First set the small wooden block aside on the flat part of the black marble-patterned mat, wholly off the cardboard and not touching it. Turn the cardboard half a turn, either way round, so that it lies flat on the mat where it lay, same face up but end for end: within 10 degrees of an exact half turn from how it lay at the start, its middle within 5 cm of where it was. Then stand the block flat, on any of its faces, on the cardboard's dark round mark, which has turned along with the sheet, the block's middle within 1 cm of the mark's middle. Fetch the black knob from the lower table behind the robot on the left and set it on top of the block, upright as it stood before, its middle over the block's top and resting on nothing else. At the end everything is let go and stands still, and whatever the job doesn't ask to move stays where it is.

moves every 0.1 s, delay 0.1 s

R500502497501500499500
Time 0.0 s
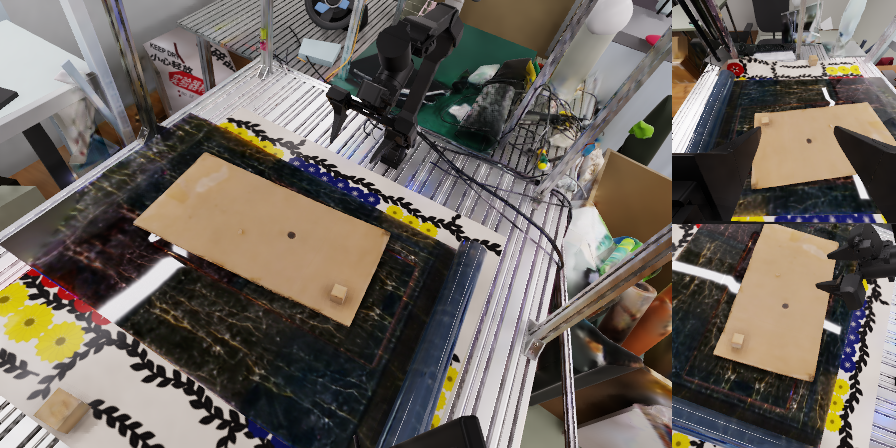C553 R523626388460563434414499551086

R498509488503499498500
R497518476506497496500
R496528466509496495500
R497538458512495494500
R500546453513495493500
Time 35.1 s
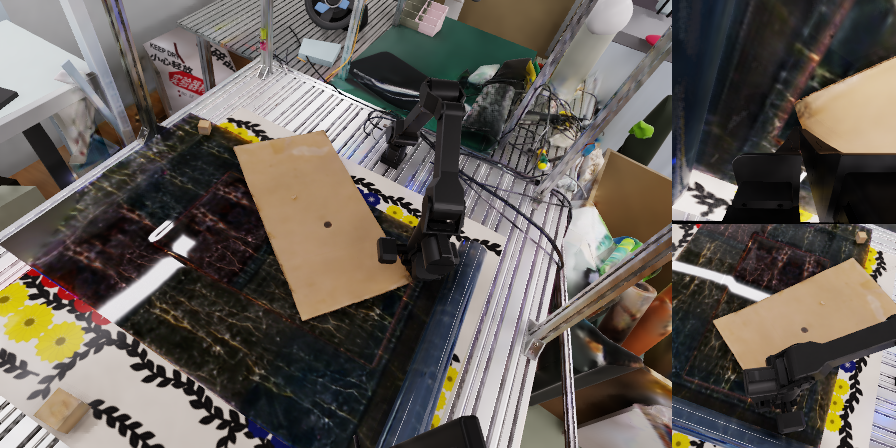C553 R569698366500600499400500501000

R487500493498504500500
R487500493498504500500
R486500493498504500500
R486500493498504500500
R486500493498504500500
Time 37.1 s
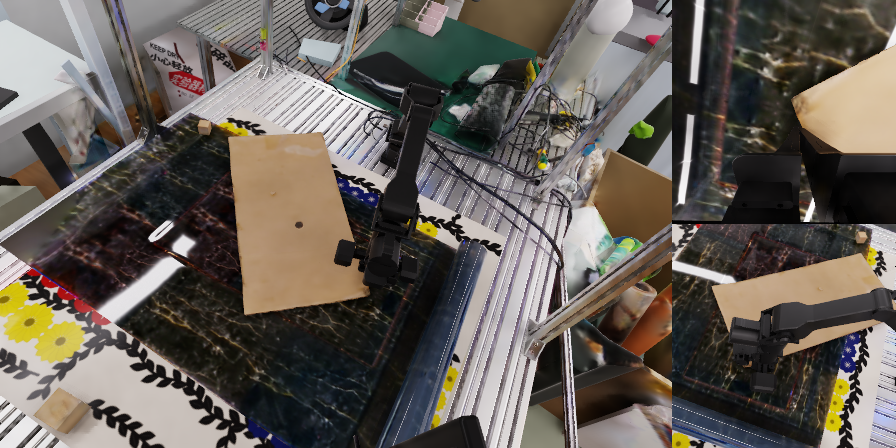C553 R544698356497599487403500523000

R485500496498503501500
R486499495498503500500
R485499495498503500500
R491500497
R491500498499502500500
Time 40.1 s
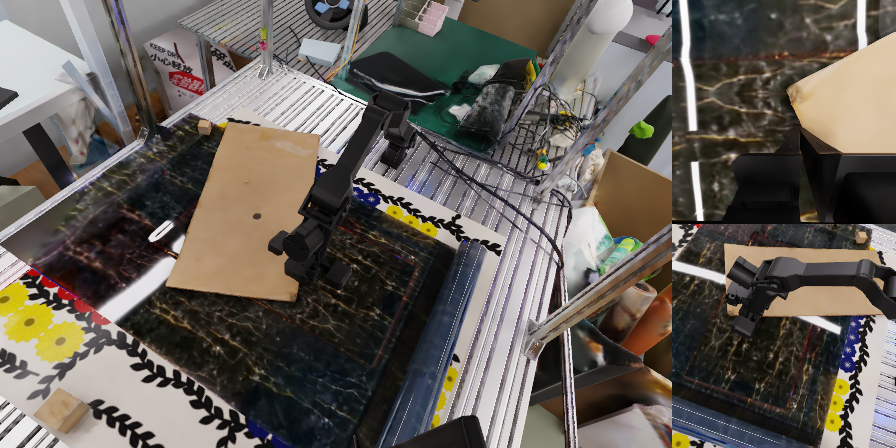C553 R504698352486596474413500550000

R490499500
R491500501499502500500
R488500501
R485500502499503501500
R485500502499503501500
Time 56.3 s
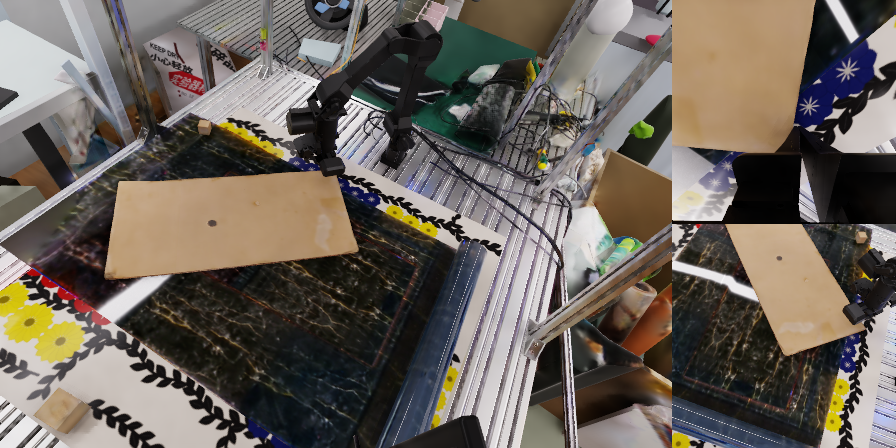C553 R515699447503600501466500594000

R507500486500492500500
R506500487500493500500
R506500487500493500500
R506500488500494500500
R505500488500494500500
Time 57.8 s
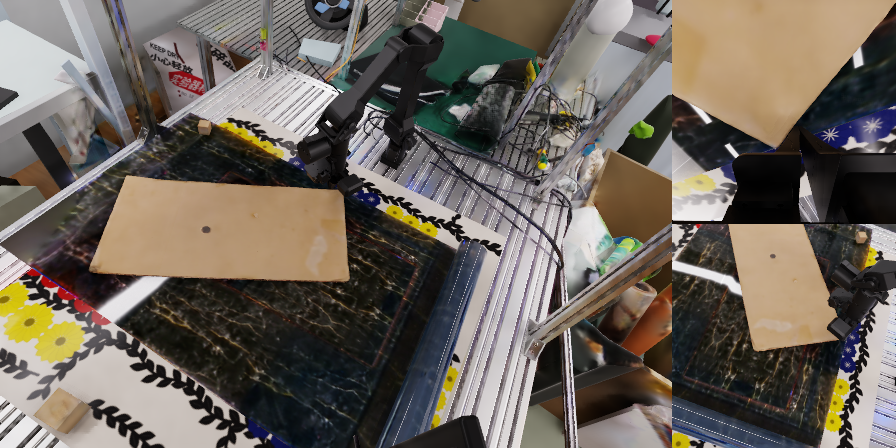C553 R522698429503600502439500579000

R501500493500497500500
R502500494
R501499494500498500500
R501500495500498500500
R501500495500498501500
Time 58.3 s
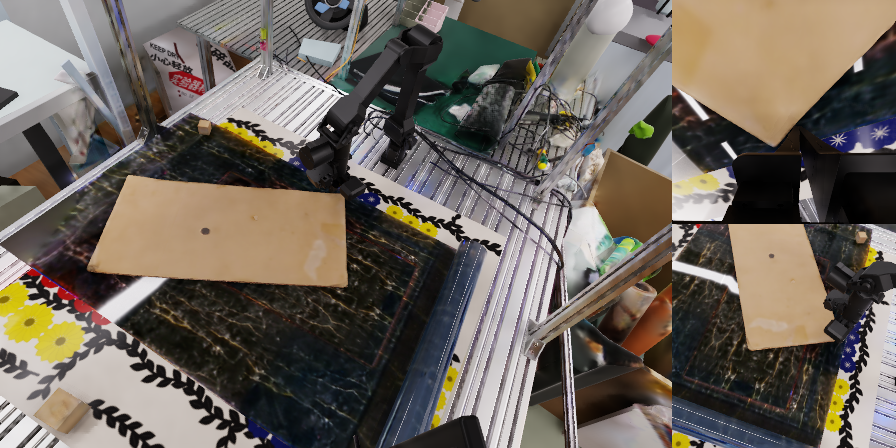C553 R523698426503600502435500576000

R501500496500498500500
R501500495
R501500495500498500500
R501500495
R501500496500498500500
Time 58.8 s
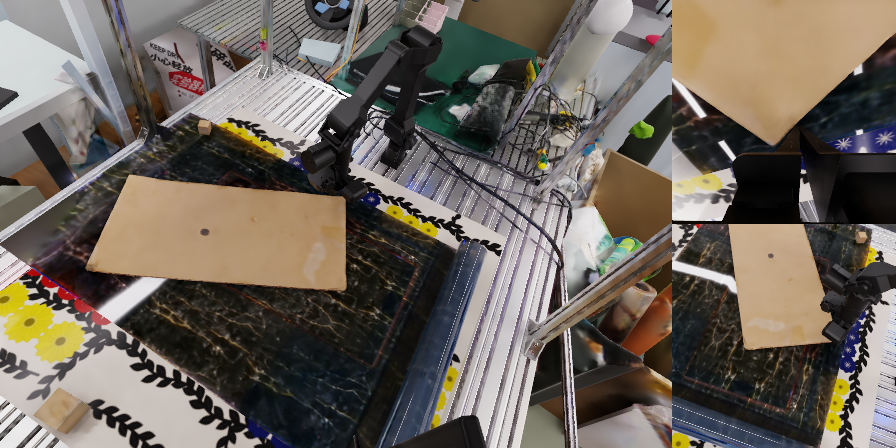C553 R523699424503600502433500574000

R501499495
R501499495500498500500
R501499495500498500500
R500500497
hold
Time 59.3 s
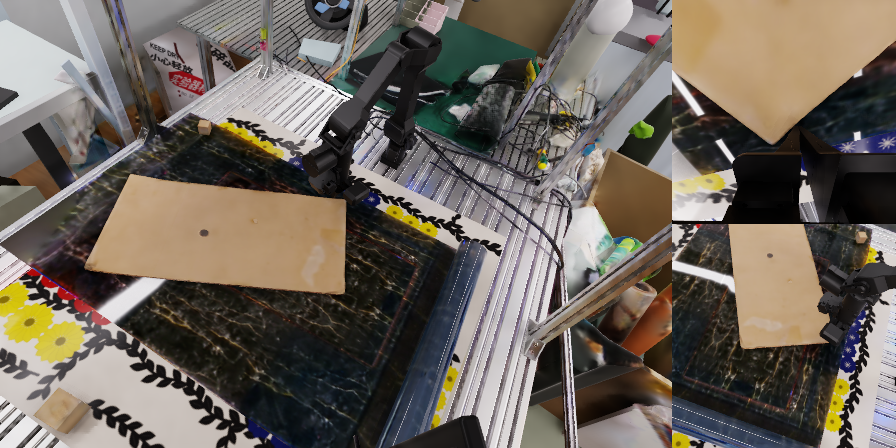C553 R524698421503600503431500572000

hold
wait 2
R501500494500498500500
R502500488500496500500
R503499485500495501500
R503500485500495500500
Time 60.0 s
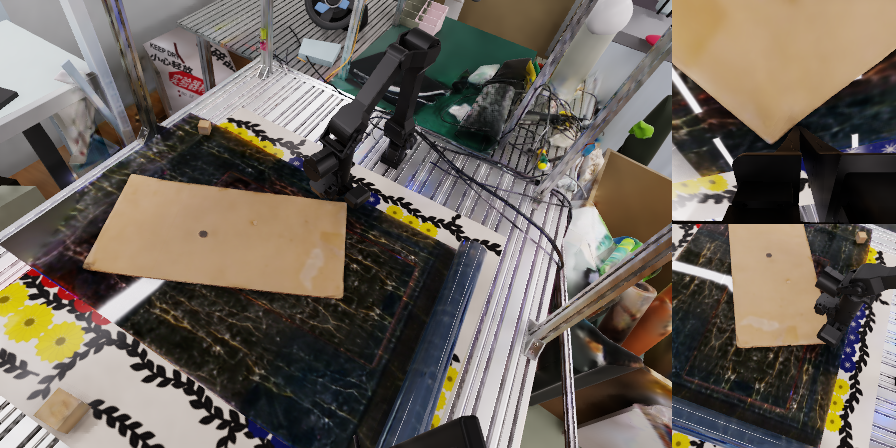C553 R524698418503600503427500569000

R502500485500495500500
R503500485500495500500
R503499485500495500500
R502499488500496500500
R501499489500496500500
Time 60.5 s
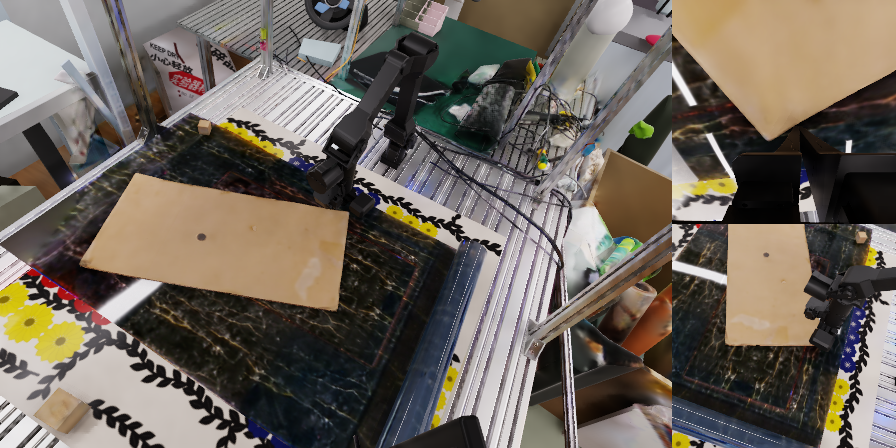C553 R526698410502600503422500563000

R501500487500496500500
R502500485500496500500
R501500485500496500500
R501499485500497500500
R501499485500497500500
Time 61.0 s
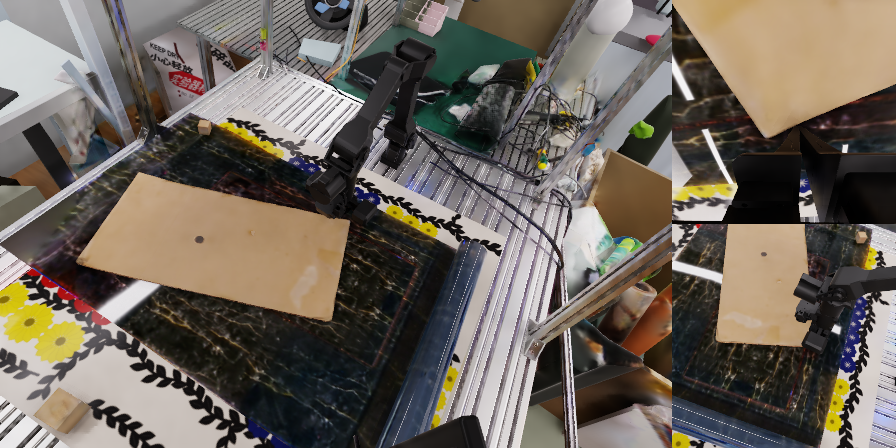C553 R526698404502600503418500558000

R502500486500496500500
R501500487500497500500
R500500487500497500500
R500499486
R500500486500498500500
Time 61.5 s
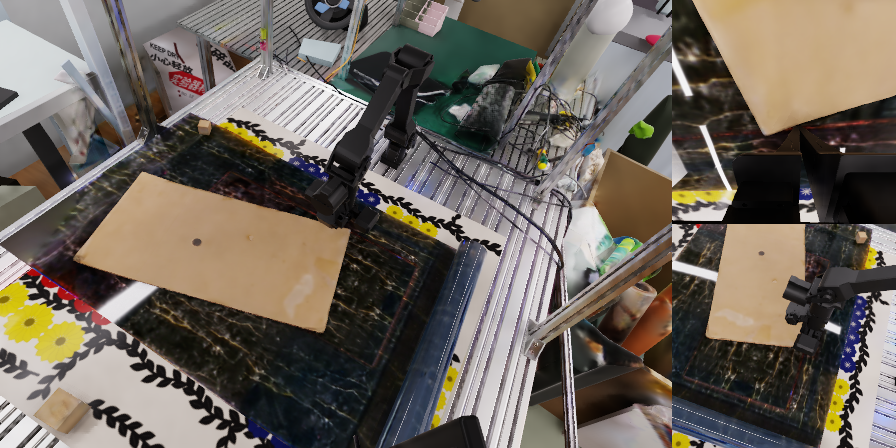C553 R526698397502600503415500553000

R500500485500497500500
R500499485
R500499485500498500500
R500499484500498500500
R500500487500498500500
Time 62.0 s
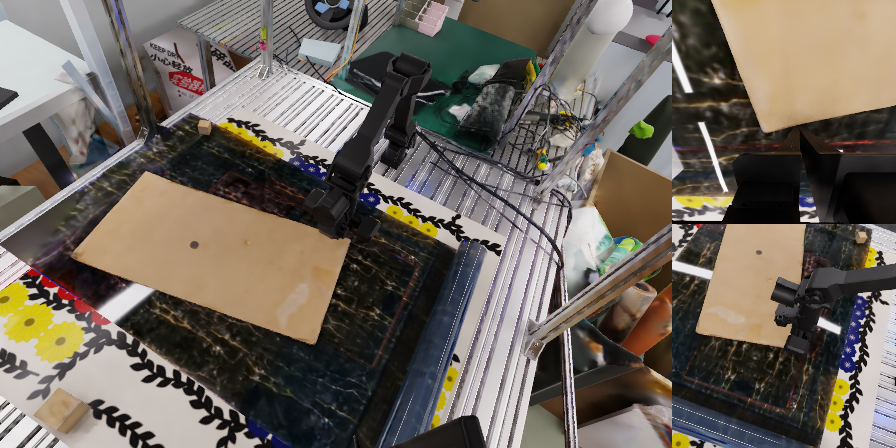C553 R526698389502600503413500549000

R499499487499498501500
R499500486
R498499485498498501500
R498499485
R498499485498498501500
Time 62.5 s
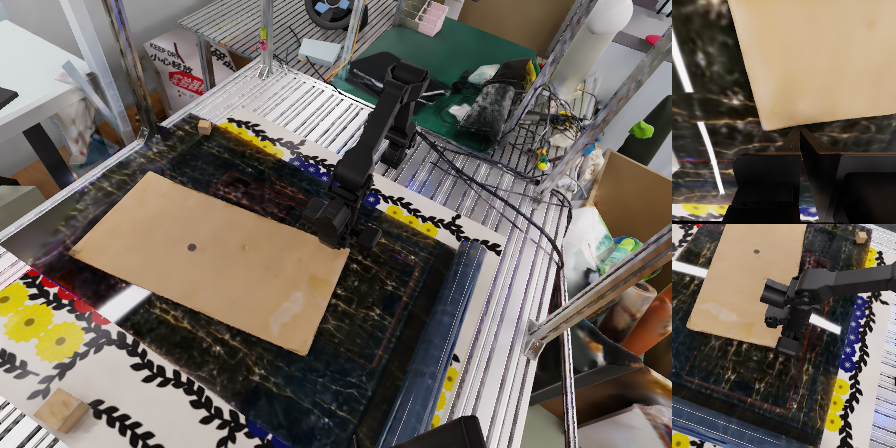C553 R526698382501600501412500547000

R499500485
R499500486498498501500
R498499487
R500478496
R503457504501500500500
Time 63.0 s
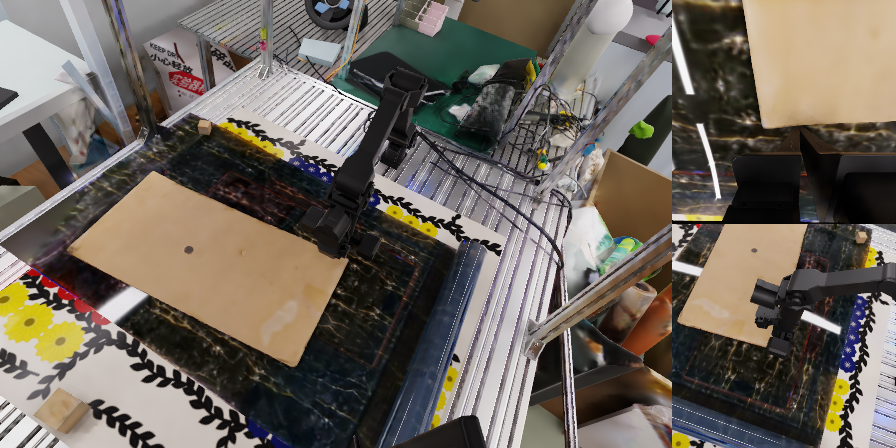C553 R525697376500600499411500545000

R502467505
R501490502
hold
hold
hold
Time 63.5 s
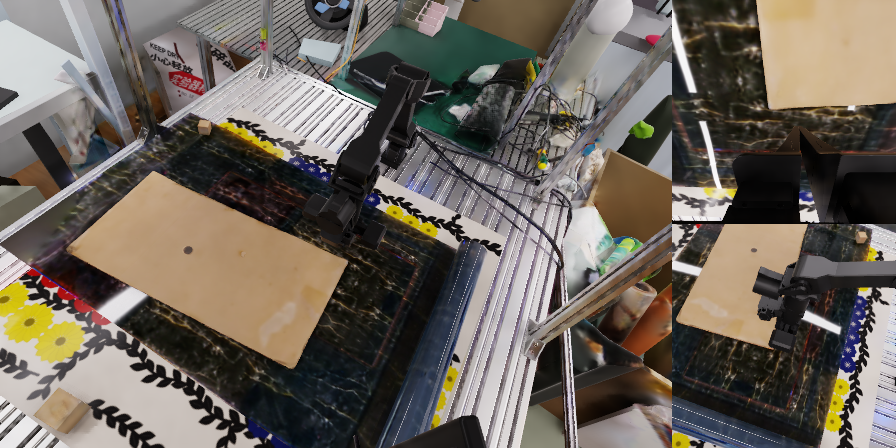C553 R526688377500600500411500545000

hold
R491500495499501501500
R468503483494505503500
R435505471487511507500
R406506467482516511500
R388506472481518514500
R382505485482518515500
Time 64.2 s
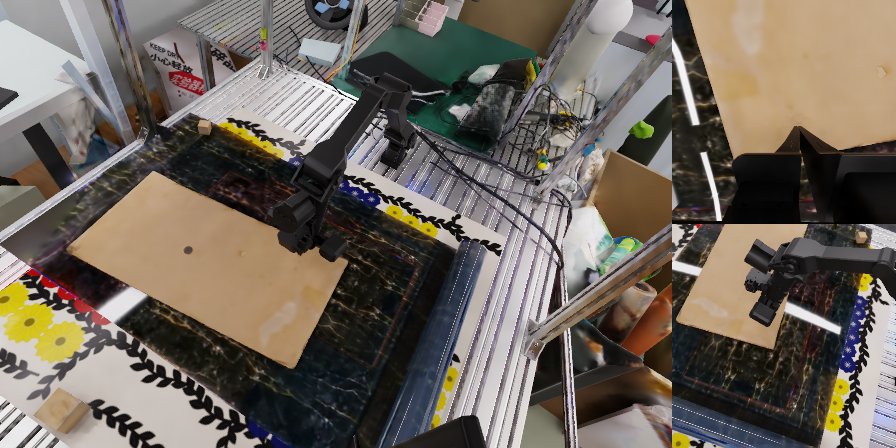C553 R492691365484597480421500561000

R389503498484516515500
R410501506487513512500
R444500507492508508500
R478500503497503504500
R496500500
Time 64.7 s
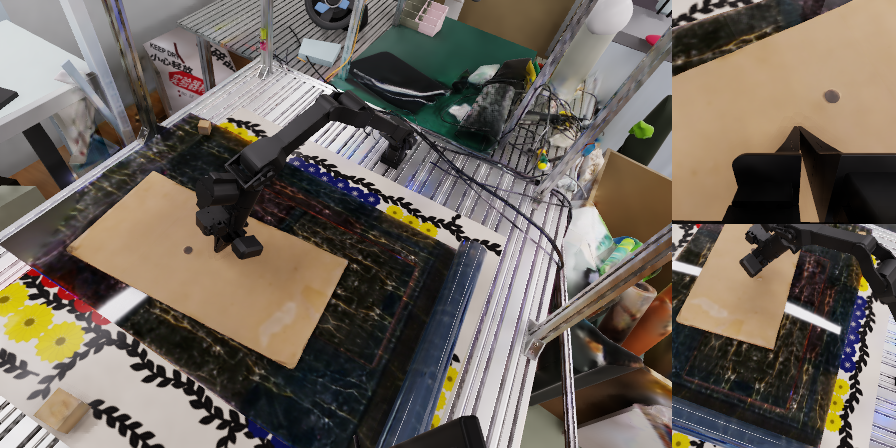C553 R455693367463588469435500576000

hold
hold
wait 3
R500502500
R500504500
R500504500
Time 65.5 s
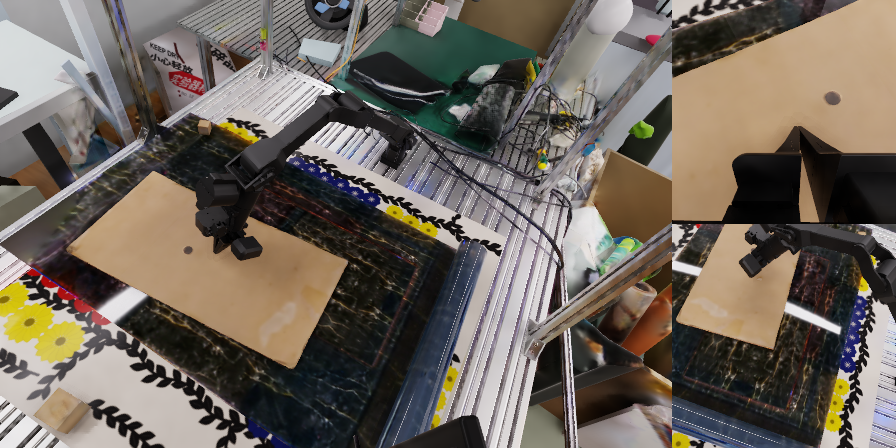C553 R455694367463587468435500576000

R500504500
R500504500
R500505500
R500505500
R500504500
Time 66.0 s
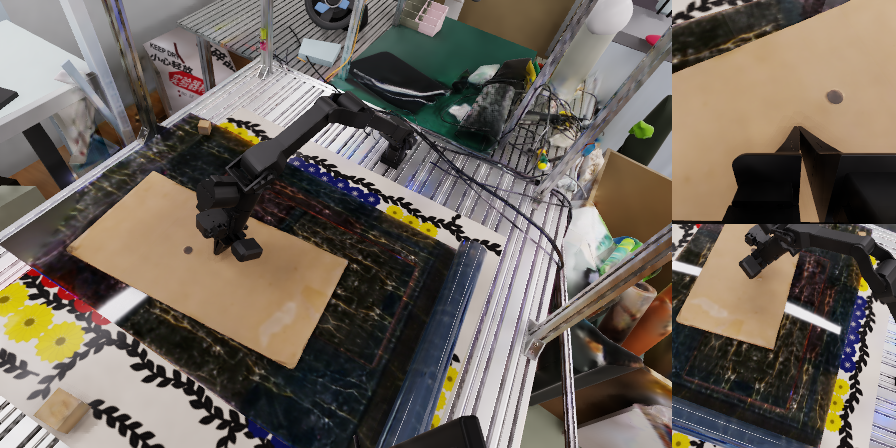C553 R455696367463587468435500576000

R500504500
R500504500
R500506500
R500504499
R500505500
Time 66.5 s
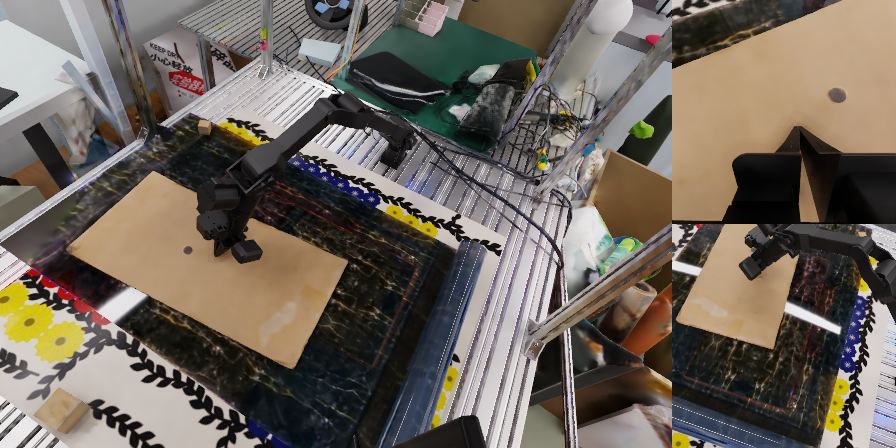C553 R455697367462587468435500576000

R500500500
hold
hold
hold
hold
